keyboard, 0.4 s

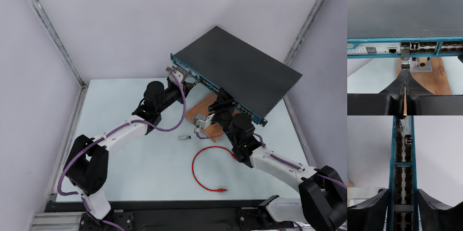R 158 632 525, -40 -4 92, 3 -100 -4, 42. L 50 624 572, 72 -2 69, 69 5 -72, 0. Camera 925, -2 83 56, 100 3 0

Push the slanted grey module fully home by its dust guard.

R> x7 L> d4 r1 w7
